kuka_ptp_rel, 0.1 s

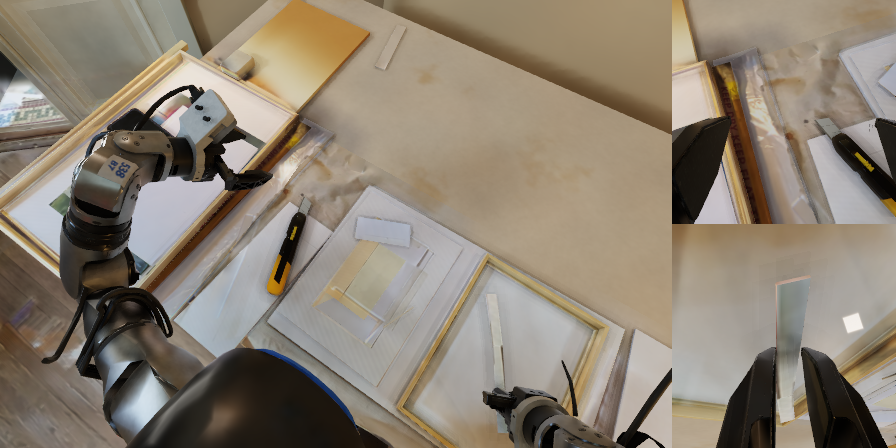R joints -64 -97 44 -20 -57 -72 19, 226 -200 59, 26 16 -95, -42 91 3, 13. L joints -31 80 31 -12 -43 86 -44, 299 271 156, 74 -31 -60, -38 -92 1, 82. Camera 105 -8 606, 35 23 -91, 56 -83 0

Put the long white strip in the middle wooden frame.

R: PTP_REL {A1 1.59, A2 -0.04, A3 0.57, A4 1.23, A5 -2.61, A6 1.62, A7 -2.36}
R: GRIP(0.0)
